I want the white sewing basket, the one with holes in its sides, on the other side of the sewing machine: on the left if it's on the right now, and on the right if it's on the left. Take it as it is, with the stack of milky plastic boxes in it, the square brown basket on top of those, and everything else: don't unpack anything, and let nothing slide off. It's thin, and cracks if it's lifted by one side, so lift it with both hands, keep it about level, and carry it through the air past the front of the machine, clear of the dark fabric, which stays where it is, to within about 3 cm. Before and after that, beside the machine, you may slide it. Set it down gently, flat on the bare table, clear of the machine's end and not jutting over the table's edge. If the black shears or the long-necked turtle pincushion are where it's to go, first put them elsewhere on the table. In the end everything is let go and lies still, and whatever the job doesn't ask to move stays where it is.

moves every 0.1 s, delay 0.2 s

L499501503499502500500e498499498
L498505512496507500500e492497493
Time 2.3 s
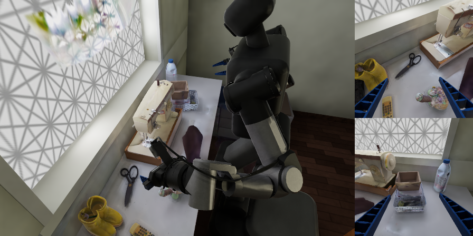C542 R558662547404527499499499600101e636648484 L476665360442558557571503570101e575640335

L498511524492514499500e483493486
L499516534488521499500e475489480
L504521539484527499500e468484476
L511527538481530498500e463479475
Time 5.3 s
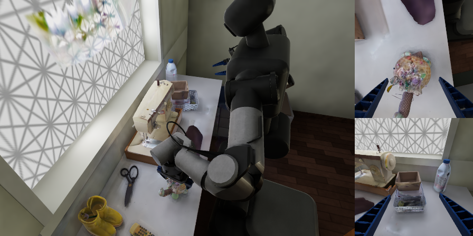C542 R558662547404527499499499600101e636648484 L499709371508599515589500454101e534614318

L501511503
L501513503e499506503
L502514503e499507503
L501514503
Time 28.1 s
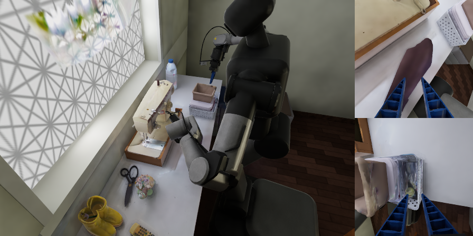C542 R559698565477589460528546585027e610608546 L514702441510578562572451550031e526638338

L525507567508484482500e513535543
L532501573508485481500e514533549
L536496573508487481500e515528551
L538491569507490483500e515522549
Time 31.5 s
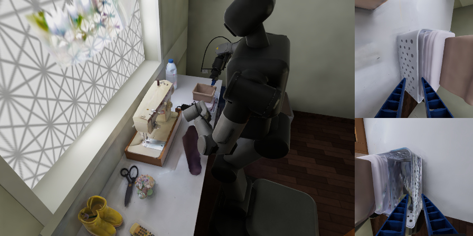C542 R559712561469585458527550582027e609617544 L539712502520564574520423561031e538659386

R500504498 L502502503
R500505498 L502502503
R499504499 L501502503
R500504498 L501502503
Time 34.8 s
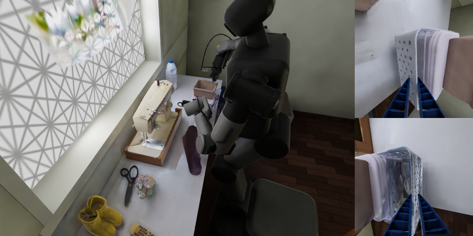C542 R559706556469586459528549583012e615609545 L540705502519565573521424562014e536659386

R496496484 L498493490
R495497483 L498494489
R495497483 L498494489
R495497484498500501490 L498494490500500500490
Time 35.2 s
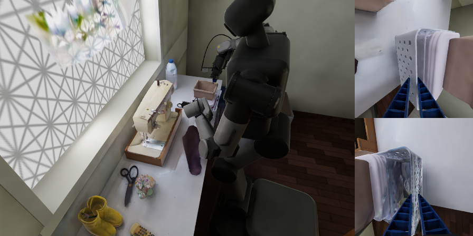C542 R558705550469586459527550582012e618605545 L539704495519566573521425562014e539660381

R495497484 L498494490e508501492
R495496484 L498494490e510502491
R495496485498500501490 L498494490
R495497484 L497494490
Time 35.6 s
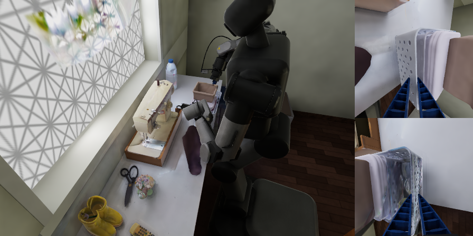C542 R557704544469585458527550582012e620603545 L539704490519567572522426563014e540660376

R494497484 L496495490
R494498484498499501490 L496495490501499500490
R494498484 L496494490
R494498484 L496494490
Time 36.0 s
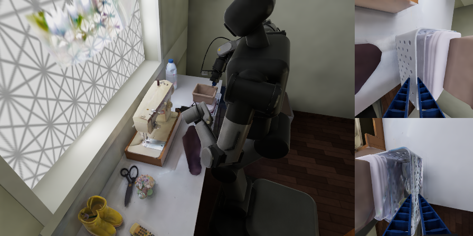C542 R556704539468584457527552581013e621602544 L538704485519567572521426563014e541660371

R494498484 L496494490501500500490e507500493
R495498483498500501490 L496495489e508500493
R495498485 L496495491
R494498485 L496495491501499500490
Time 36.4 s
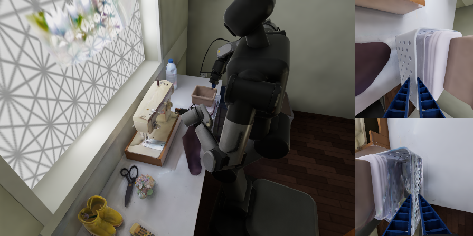C542 R554704533468584456526553581013e621601545 L536704478519568571522426564014e542659366

R494498484 L496494490
R494498484498500501490e502504498 L496494490501500500490
R494498484e502505498 L495494490
R494498484 L495495490500499500490
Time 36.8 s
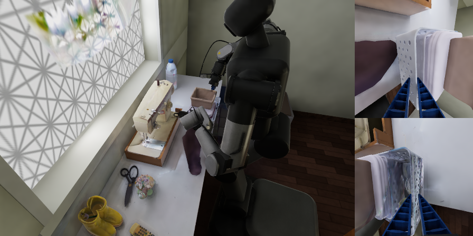C542 R553704527467583455526554580013e621601544 L534704472518568571522427565013e543658362

R493498484 L495495490e507499493
R494498484 L496495490e508499493
R493497485498499501490 L496494491
R493497485 L496494491
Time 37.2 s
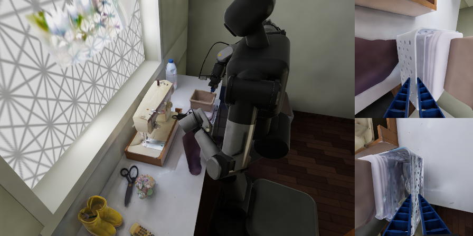C542 R551704522467583455527554580013e622602544 L533704467518569570522428566013e544657358

R493498484 L496495490
R493498484 L495495489501500500490
R493498484 L495495490
R492498484498499501490 L495495490
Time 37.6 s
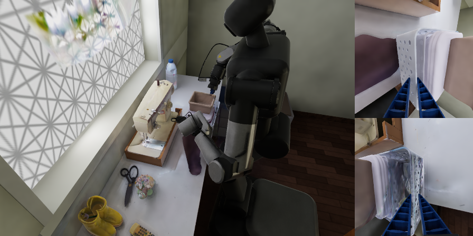C542 R550704516467582453526555579014e621603544 L531704461518570570521428566013e545655353

R492498484 L495495490501499500490
R492497484 L495495490
R493497485 L495495490501499501490
R493498485 L495496490
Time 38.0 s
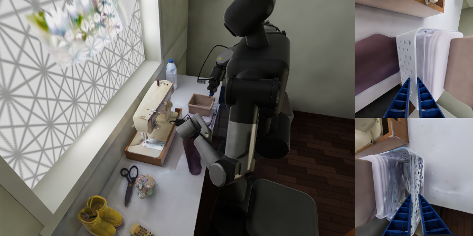C542 R548704511467582452526556578014e620604544 L530704456518570569521429567013e545653349

R493498484498500501490 L495496490
R492498484 L495496489500500500490
R492497484 L495495489
R491497484499499502490 L495495489
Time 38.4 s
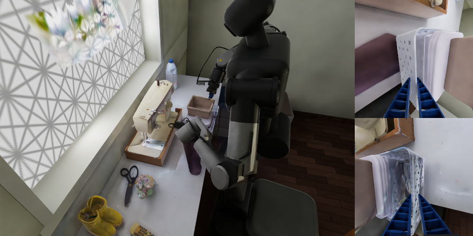C542 R547704505467581451526557578014e619605544 L528703450518571568521429567013e545650344

R491497484e499510498 L495496489501499501490
R492498484 L495496489
R493498485498499501490 L495496491
R493498485 L495496490
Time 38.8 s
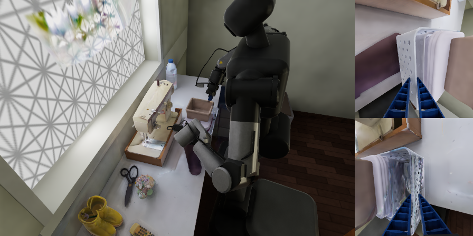C542 R545704499467581451525558578014e618608544 L527703444517571568522430568013e545647340

R492497485 L495496490500499500490
R492497484 L495496489
R492498484499500502490 L495496489
R492498484 L495496489
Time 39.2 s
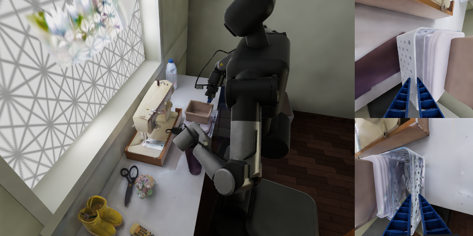C542 R543704494467580450525559577014e618610543 L525703438517572567521431569012e546644336

R492497484498499502490 L495496489
R491497484 L494496490501499501490
R492498485 L495497490
R492497485 L495497490500499500490
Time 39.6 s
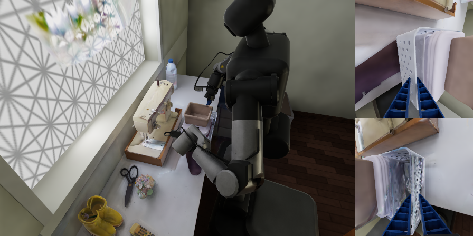C542 R541704488467579448524560576014e617613543 L524703433516572567522431569012e546641332

R492497484 L495496489
R492497484498499501490 L495496489
R492498483 L495497489
R492498484 L494497489500499501490
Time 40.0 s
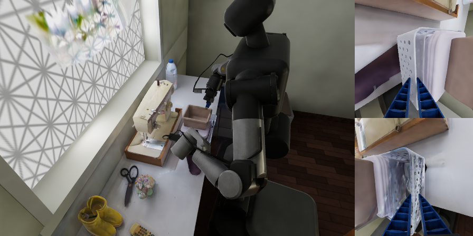C542 R540704482467579448524561576014e615617542 L523703427516573566521432570012e547638329

R492497483 L495497489
R492497484499499502490 L495497489
R492497484 L495497490
R493497484498500501490 L495497490
